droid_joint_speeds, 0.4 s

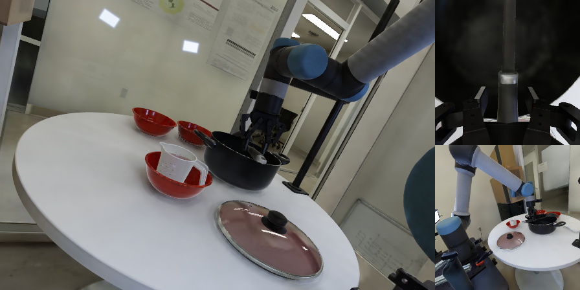R joints -203 -64 106 -129 -96 7, 562 -126 132, -10 -8 -99, -49 -86 12, 45. Camera 61 456 280, 73 -65 -24, -54 -75 39

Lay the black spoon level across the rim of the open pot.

[0.00, -0.06, -0.03, 0.09, 0.00, 0.00, 0.46]
